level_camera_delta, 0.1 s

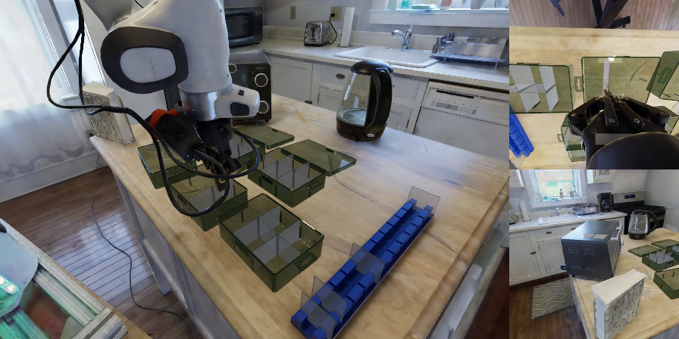R -84 331 460, 1 100 7, -65 -5 76, 2. Camera 384, -2 54 84, 100 4 0

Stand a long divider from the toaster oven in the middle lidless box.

R500502499499500500520
